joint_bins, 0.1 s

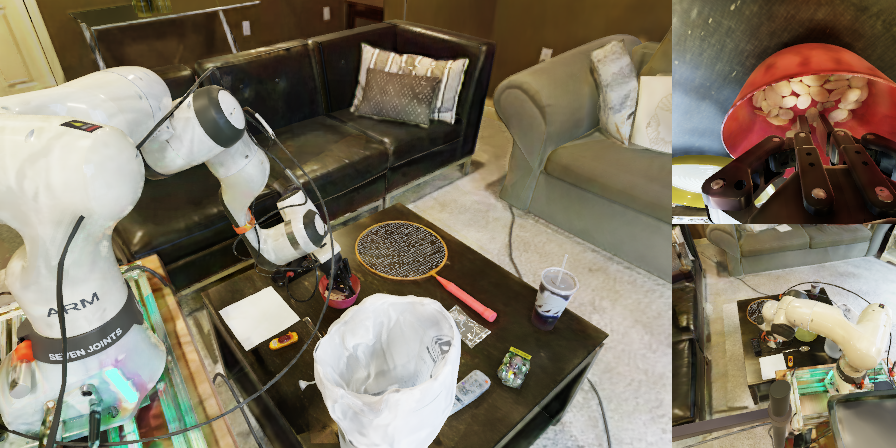R joints 54 95 -27 -76 -6 164 109, 551 236 18, 31 -35 -88, 75 66 0, 10. Camera 87 -491 899, 41 70 -59, 86 -52 -2

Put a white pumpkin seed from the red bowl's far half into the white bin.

128 123 129 122 124 129 130 0
